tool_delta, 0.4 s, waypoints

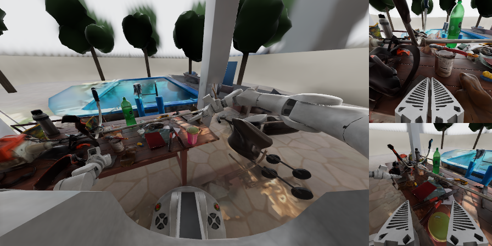R 53 358 702, -79 54 27, 33 0 95, 119. L -556 570 516, -43 49 76, 87 0 49, 6. Base. Camera 634, 0 50 86, 100 0 0

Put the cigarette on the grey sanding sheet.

R500500500500500500501 L483482516501499499497 B500500500
